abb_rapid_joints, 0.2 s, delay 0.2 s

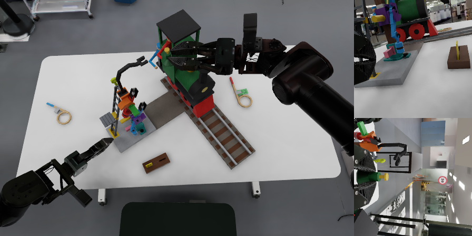R joints -68 -43 71 -79 -65 -2 48, 559 8 345, 12 99 -12, 99 -12 3, 16. L joints -42 78 -94 -105 -45 8 27, 409 241 62, 70 -62 -37, -12 40 -91, 0. Camera 161 -12 856, 39 1 -92, 0 -100 -1
T_ROB_R: MoveAbsJ [-68.2,-42.8,71.2,-79.0,-64.7,-1.6,48.5], vmax, fine, tool0;
T_ROB_R: g_MoveTo 16.3;
T_ROB_L: MoveAbsJ [-41.8,78.3,-94.2,-105.4,-45.5,7.8,26.6], vmax, fine, tool0;
T_ROB_L: g_MoveTo 0.0;

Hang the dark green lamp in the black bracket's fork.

T_ROB_R: MoveAbsJ [-63.5,-40.8,70.1,-81.2,-67.7,-4.9,42.6], vmax, fine, tool0;
T_ROB_R: g_MoveTo 0.0;
